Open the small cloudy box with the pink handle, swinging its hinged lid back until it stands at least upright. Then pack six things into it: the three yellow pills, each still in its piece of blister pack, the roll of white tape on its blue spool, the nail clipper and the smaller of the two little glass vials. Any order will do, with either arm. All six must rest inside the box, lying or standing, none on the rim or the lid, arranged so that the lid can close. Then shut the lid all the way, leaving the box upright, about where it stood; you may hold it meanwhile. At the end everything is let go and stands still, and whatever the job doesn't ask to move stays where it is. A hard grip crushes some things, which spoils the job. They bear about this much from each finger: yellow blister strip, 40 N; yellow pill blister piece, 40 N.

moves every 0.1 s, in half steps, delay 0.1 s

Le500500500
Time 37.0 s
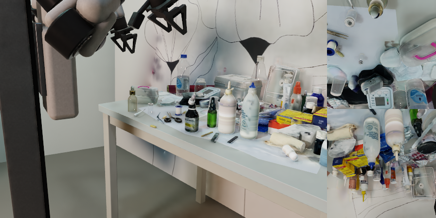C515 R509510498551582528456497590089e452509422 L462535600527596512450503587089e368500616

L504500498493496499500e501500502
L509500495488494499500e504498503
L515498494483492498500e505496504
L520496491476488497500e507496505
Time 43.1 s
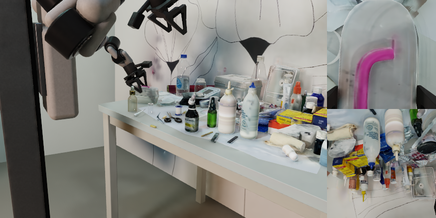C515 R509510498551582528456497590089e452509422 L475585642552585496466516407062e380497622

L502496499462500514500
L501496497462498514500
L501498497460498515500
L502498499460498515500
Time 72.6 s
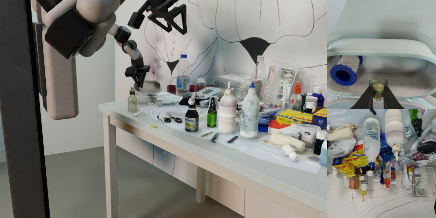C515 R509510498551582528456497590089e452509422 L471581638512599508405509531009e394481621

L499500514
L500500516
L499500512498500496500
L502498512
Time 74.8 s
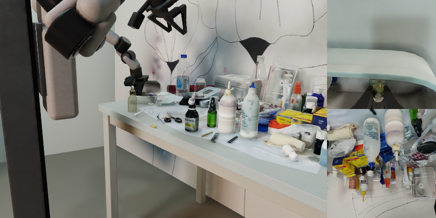C515 R509510498551582528456497590089e452509422 L470594641512599504405510530009e397489621

L503502505502498499509
L503498505502498499505
L503498505
L500480504
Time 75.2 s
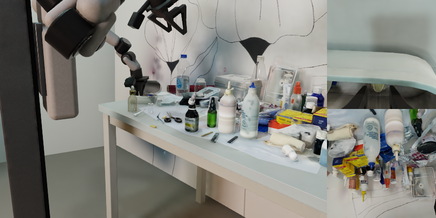C515 R509510498551582528456497590089e452509422 L470595642512599504405511530018e397489621

L497462504
L506438481499498503500
L517422464497498504500
L532438446495498503500
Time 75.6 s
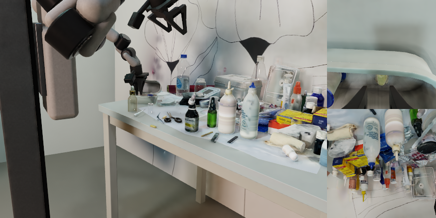C515 R509510498551582528456497590089e452509422 L472586636511599502405510529018e396486621

L532464446494496506500
L527482445492496506500
L532488437492498506500
L537486434491498505500
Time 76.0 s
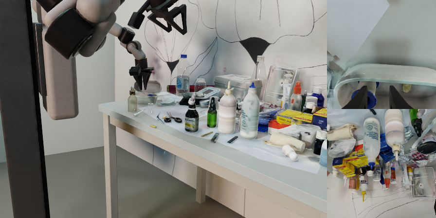C515 R509510498551582528456497590089e452509422 L477581625507600496404508526018e398484621

L538484436491498505500
L537488437492498506500
L538492436492498506500
L540492435491498505500
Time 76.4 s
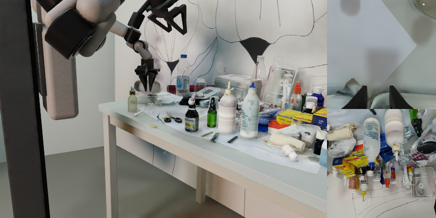C515 R509510498551582528456497590089e452509422 L483580614503600491403505524018e402486621

L537496434491498505500
L537502434491498505500
L537504433491498505500
L534510432489498506500
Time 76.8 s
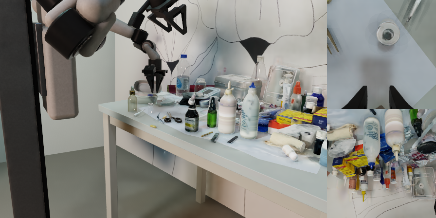C515 R509510498551582528456497590089e452509422 L492579599501599484403505522018e410491619

L529514437490498507500
L527516445492496506500
L518510461494498506500
L512514471496498505500
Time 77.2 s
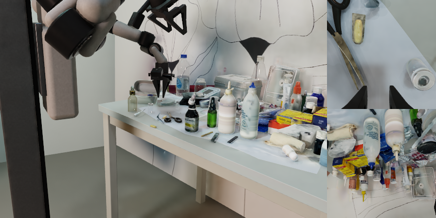C515 R509510498551582528456497590089e452509422 L498582588498597478402503521018e417496617

L508518477
L507520476497498504500
L507518478
L504516486
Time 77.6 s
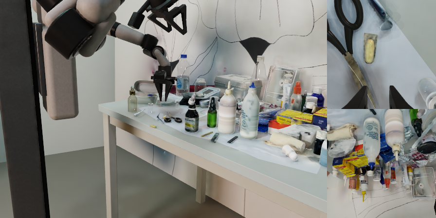C515 R509510498551582528456497590089e452509422 L500585583497597475402502520018e420499616

L503512489499500503500
L502510492
L501510493
L501508493
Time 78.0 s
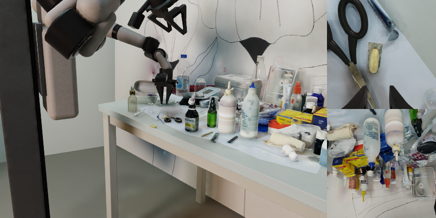C515 R509510498551582528456497590089e452509422 L500587581496597474402501520018e421501615

L501508493499498503500
L500508496
L499506498
hold
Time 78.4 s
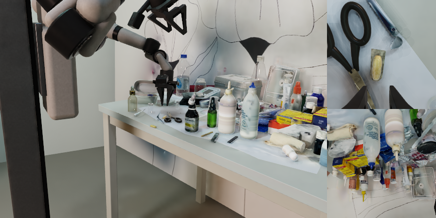C515 R509510498551582528456497590089e452509422 L501588580496596474402501519018e422502614

L497502504
L497502504
L497502504
hold
hold
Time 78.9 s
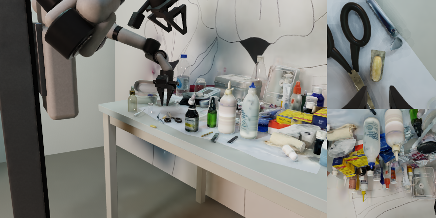C515 R509510498551582528456497590089e452509422 L501588580495596474402500519018e422503614

hold
L501522497512508496500
L500542491521514493500
L499546482513512495500
L504538482503504496500
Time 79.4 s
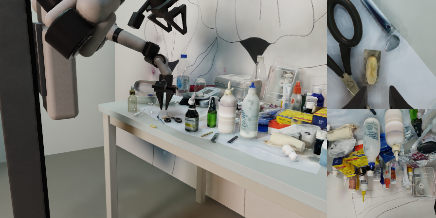C515 R509510498551582528456497590089e452509422 L500594579495598483403499525018e424504613

L506528494
L502522492
L502514492
L503508494
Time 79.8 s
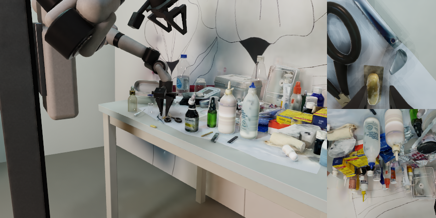C515 R509510498551582528456497590089e452509422 L500599578495599484403499524018e425507611

L503506496
L503506496
L503506496498502496495
L503504494498502496495
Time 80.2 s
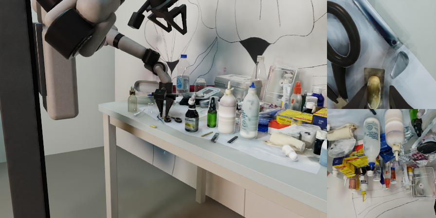C515 R509510498551582528456497590089e452509422 L500600579496599484403500524016e425508611

L502504495499502498493
L502504495499502498494
L500502496
L500502496
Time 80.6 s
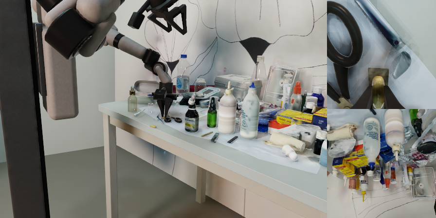C515 R509510498551582528456497590089e452509422 L500600579496599484403500524009e425508611

L499488498
L500476500
L498454535501502497495
L494438574503502496495
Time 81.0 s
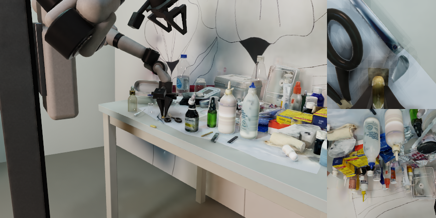C515 R509510498551582528456497590089e452509422 L500597578496598482403501525009e423506613

L497444595506500494495
L493464588506500494506
L488478570
L485480569500502496500
